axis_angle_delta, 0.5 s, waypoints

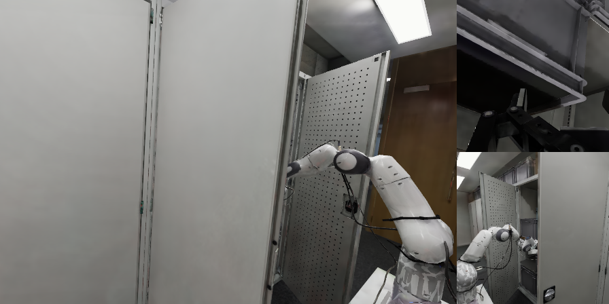R 805 109 408, 61 16 -77, -51 83 -23, 85. Camera -48 903 835, 80 -59 -9, -58 -81 9

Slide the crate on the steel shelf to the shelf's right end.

position: 6.3 2.0 -4.8; rotation: -0.14 -0.97 0.18 3.9; gripper: 8.6
